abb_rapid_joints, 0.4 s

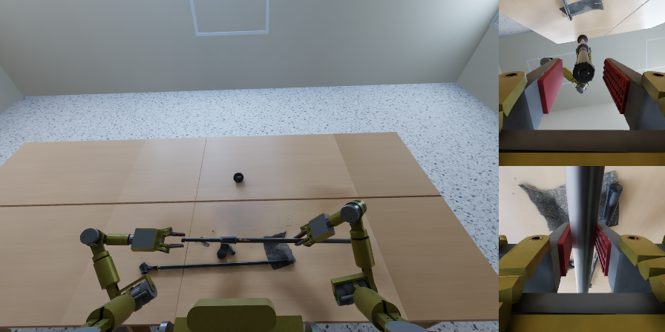R joints -56 88 -101 102 47 -116 -57, 488 -245 137, 4 57 -82, -100 -4 -8, 22. L joints -122 -86 60 -83 -80 121 -101, 461 288 220, 5 -99 -15, 99 2 16, 41. Camera -71 -44 1213, 70 2 -71, -1 -100 -3
T_ROB_R: MoveAbsJ [-56.1,88.3,-100.6,101.6,47.0,-115.9,-56.5], vmax, fine, tool0;
T_ROB_R: g_MoveTo 21.9;
T_ROB_L: MoveAbsJ [-121.5,-86.0,60.3,-82.6,-79.7,120.8,-100.8], vmax, fine, tool0;
T_ROB_L: g_MoveTo 40.7;

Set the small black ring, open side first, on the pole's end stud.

T_ROB_R: g_MoveTo 0.0;
T_ROB_L: MoveAbsJ [-121.5,-86.0,60.0,-82.9,-79.9,120.8,-100.8], vmax, fine, tool0;
T_ROB_L: g_MoveTo 36.0;
